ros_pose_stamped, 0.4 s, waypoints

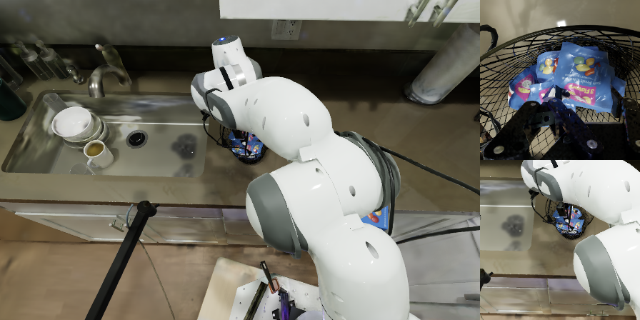R 533 361 49, -15 -22 -96, 99 -1 -16, 56. Camera 41 236 813, 45 14 -88, 29 -96 0
pose: {position: {x: 0.5333, y: 0.3611, z: 0.0486}, orientation: {x: 0.697, y: 0.704, z: -0.134, w: 0.024}}
gripper: {position: 0.0556}

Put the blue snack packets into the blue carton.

pose: {position: {x: 0.5349, y: 0.3618, z: 0.0785}, orientation: {x: 0.708, y: 0.702, z: -0.044, w: 0.069}}
gripper: {position: 0.0441}
